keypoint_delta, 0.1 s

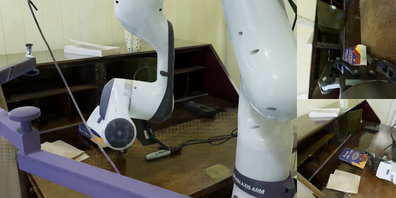R -108 428 1003, -14 37 92, 23 91 -34, 88. Camera 468, 0 30 95, 100 0 0

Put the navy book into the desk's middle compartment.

R484486527500489498492485511
